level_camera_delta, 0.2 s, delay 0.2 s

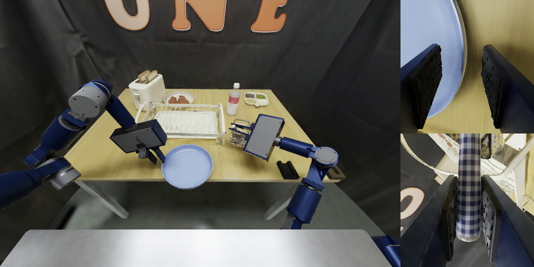R 146 384 441, -69 24 68, -42 63 -65, 14. L -162 451 322, 29 96 0, -96 29 0, 30. Base. Head 0 44. Camera 512, 1 69 72, 100 -1 0

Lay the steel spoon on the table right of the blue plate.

R500498501500501500486 L500500500500500500499 B500500500 E500500
